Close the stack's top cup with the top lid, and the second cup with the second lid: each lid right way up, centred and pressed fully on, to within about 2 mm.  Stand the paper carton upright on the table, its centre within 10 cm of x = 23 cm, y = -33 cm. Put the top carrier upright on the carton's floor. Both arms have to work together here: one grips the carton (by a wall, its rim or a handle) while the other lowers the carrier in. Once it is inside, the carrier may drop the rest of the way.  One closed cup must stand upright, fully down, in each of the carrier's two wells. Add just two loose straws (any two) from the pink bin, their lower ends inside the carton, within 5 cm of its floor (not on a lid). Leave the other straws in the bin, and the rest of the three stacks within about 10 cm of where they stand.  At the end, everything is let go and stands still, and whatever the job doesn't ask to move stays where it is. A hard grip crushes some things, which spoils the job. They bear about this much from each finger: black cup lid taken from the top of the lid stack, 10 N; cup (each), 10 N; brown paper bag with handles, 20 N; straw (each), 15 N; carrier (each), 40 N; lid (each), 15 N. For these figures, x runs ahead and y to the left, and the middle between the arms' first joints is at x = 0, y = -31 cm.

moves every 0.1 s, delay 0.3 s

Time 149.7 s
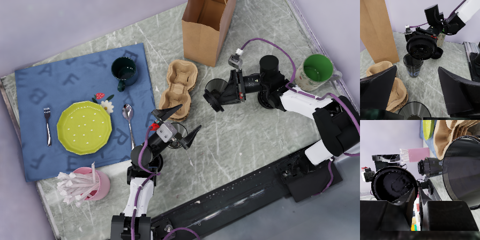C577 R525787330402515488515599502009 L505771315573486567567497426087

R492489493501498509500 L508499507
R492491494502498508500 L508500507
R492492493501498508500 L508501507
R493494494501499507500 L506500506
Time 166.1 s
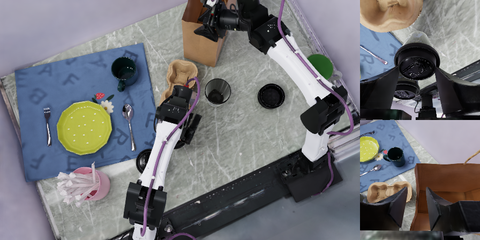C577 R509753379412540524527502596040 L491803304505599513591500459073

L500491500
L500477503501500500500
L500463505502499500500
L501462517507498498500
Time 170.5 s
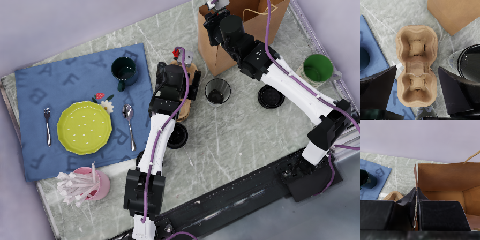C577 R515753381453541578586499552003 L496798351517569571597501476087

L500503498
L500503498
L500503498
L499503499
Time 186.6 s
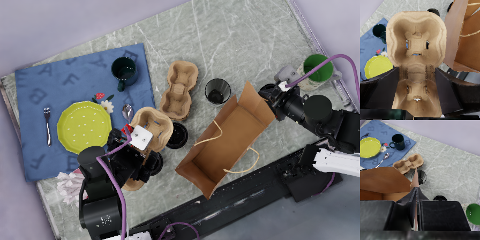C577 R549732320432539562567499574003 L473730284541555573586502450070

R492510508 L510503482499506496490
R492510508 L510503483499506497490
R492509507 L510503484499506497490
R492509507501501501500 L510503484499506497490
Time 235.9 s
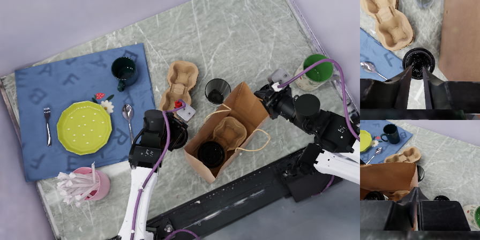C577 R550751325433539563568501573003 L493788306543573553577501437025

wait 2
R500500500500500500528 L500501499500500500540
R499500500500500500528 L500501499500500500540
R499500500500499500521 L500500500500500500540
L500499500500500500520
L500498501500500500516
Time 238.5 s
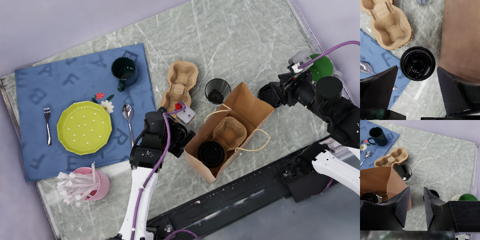C577 R564742333443544569578502563030 L493793305543574552577500436083

R516490503 L500519501
R510489500503497501500 L500514502
R507489500503497501500 L500510501
R511490503 L500510500
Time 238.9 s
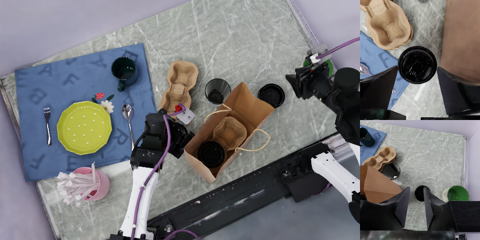C577 R574743337449545573583502556030 L493797305543574552577500436083

R510490503502499500500 L500510499
R506491502502498500500 L500510499
R504491501503498500500 L500509499
R504493502 L500506500
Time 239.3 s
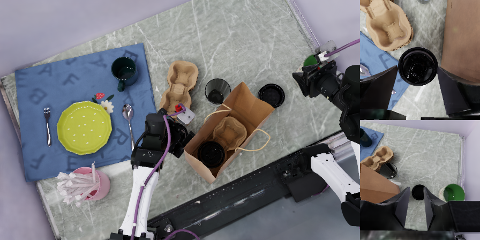C577 R579742339450545574583502555030 L493798306543573553577501437083

R506493502502500500500 L500502500
R505493502
R502493501
R500492501
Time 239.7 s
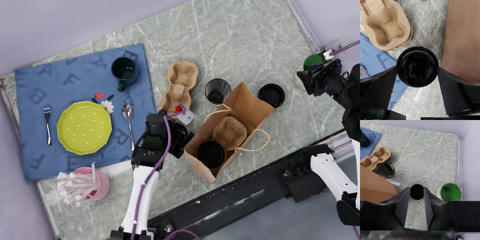C577 R582741339451545574584502555030 L493800306543574552577500437083

R498492500503498501500
R498491499503498501500
R498491499503499501500
R498491500503499501500
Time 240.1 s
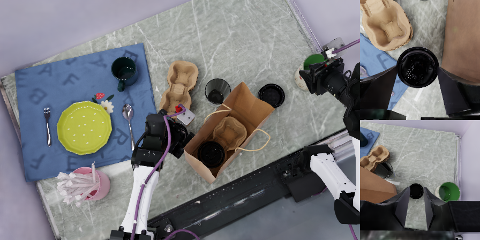C577 R583742340451546574584502554030 L493800306543574552577500437083

R498492500
R499494500
R499496500
R499498501
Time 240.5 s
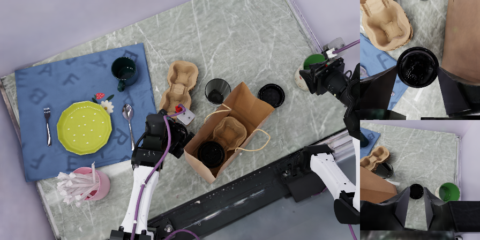C577 R583741340451545574584502554030 L493800306543574552577500437083

R499498501
R500498501
R500498502
R500499502
R500499501
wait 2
L500500499500500500495
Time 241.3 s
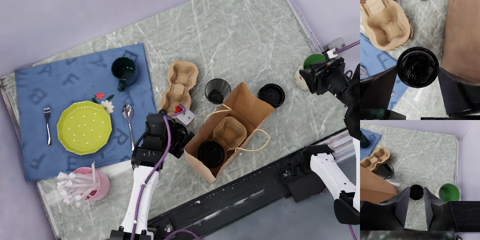C577 R583740340450544575584502555030 L493800306543574552577500437083

L500500499500500500495
L500500499500500500494
L500499500500500500494
L500499500500500500494
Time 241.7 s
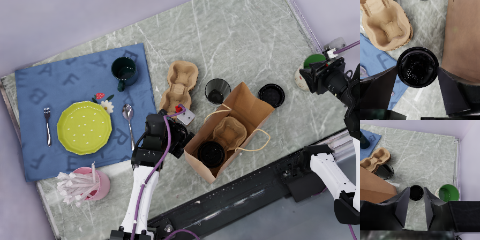C577 R583740340450544575584501555030 L493800306543574552577500437081

L500499500500500500495
hold
hold
hold
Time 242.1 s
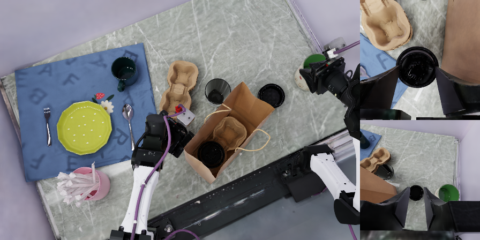C577 R583740340450544575584501555030 L493801306543574552577500436074

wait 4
L500475501
L500451501
L498428501502500498500
L497417501505500497500
L494422494503500496500
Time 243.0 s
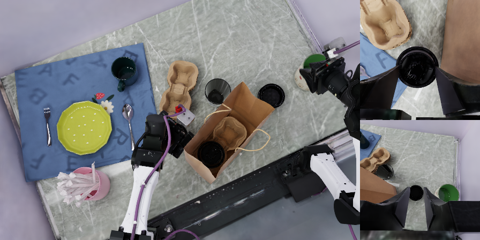C577 R583740340450544575584501555030 L493799305543575551577500436074

L492430489500500496500
L490433489499500496500
L489433490499500495500
L490434492499501495500
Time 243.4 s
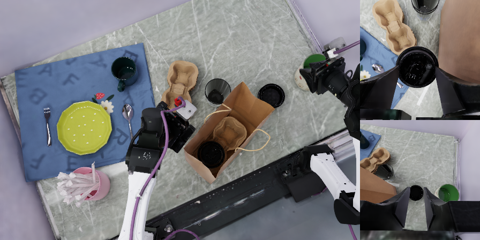C577 R583740340450544575584501555030 L493773307545568558577504436074

L491438493498502495500
L492443493497502496500
L494445491497501496500
L502451483497499496500
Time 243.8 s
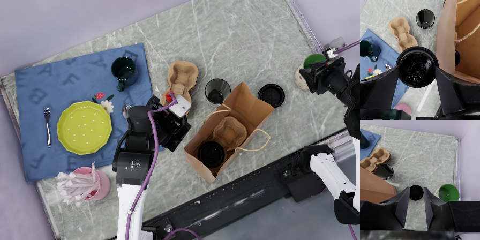C577 R583740340450544575584501555030 L491749306547562562578504437074

L509458476496497496500
L518474469494494496500
L524486467493492496500
L523499472491491497500
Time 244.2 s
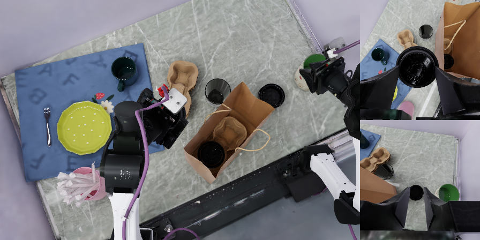C577 R583740340450544575584501555030 L490724304550555567577506437074

L523502477493492499500
L522499481496493500500
L523497483498495500500
L513497490499495500500
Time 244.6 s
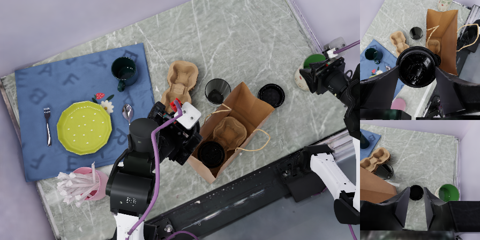C577 R583740340450544575584501555030 L498717295552555565577503437074

L509498495500495500500
L508501499499496500500
L512502498499498501500
L512502499499499500500
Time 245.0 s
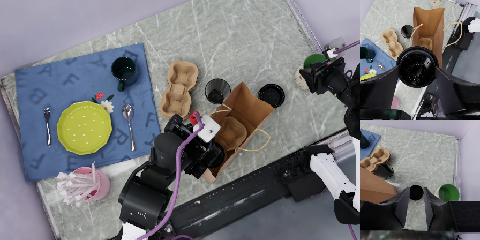C577 R583740340450544575584501555030 L507716287552558563577501436074

L510501500499499500500
L508502503
L508502504500499500500
L509503505
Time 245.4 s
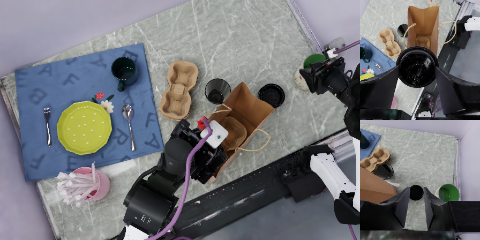C577 R583740340450544575584501555030 L511716284553559561576501435074

L509503505500499501500
L508499506
L505497507502498499500
L503498509501497499500
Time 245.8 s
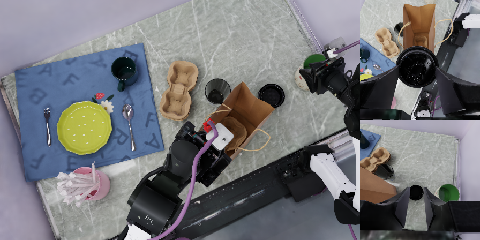C577 R583740340450544575584501555030 L513718282553560560574500433074

L502500510500497499500
L502500510500497499500
L502501510500497500500
L502502510
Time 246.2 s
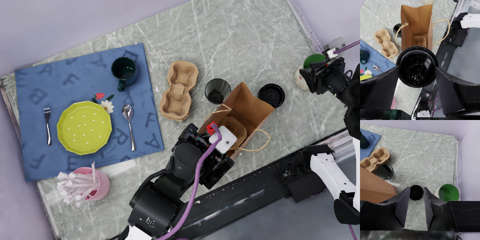C577 R583740340450544575584501555030 L514717281554560559573501432074

L501501508
L500500504
L499498502
L499497501
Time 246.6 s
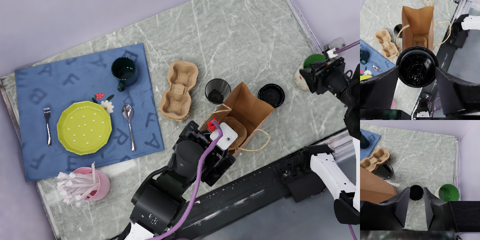C577 R583740340450544575584501555030 L515718283553560560575500433074

L500497501
L500498500
hold
L500502500
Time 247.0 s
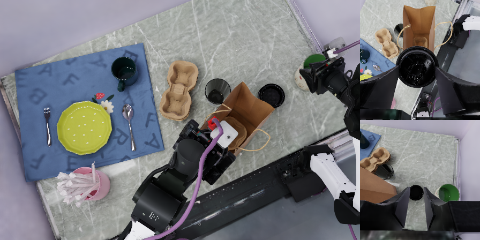C577 R583740340450544575584501555030 L515717283553560560575501434074

hold
hold
hold
L509507509499500501500
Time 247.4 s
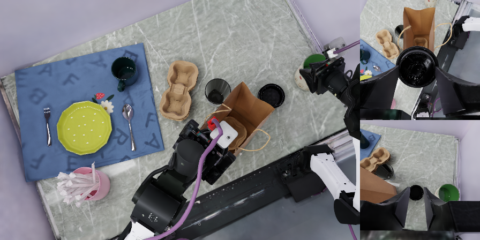C577 R583740340450544575584501555030 L515717283553559561575501434074

L519513519498499502500
L523515523
L528520526497500503500
L528525526495500504500
L523520521497500503500
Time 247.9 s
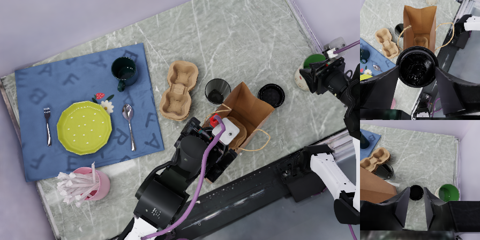C577 R583740340450544575584501555030 L517720286551562560576501435074

L518526516495500504500
L511531509494500505500
L507523505496500504500
L507522506499500502500
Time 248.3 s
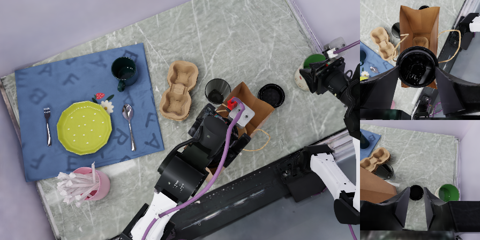C577 R583740340450544575584501555030 L523727293548567556576501435074

L508519508
L508515506503501498500
L512515511505501497500
L517514517507501495500
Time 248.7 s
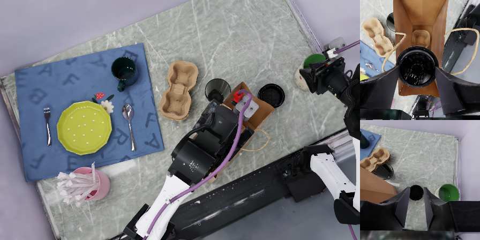C577 R583740340450544575584501555030 L525741296541577549576500435074

L514513514506501496500
L516517515505501496500
L520515517506501496500
L517512514505501496500
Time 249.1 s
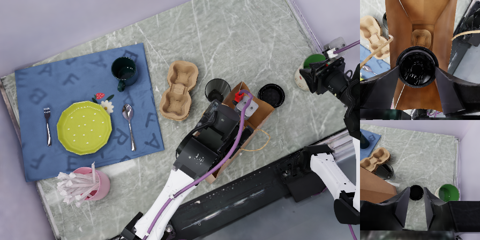C577 R583740340450544575584501555030 L527749298541577549576500435074

L518516514504501497500
L521519517504501497500
L519518514503501498500
L520527514
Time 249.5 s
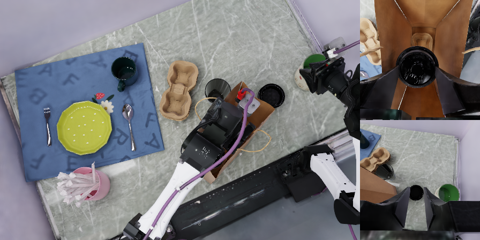C577 R583740340450544575584501555030 L530759303541577549576500435074

L521532515
L518529512
L518533510
L519535508
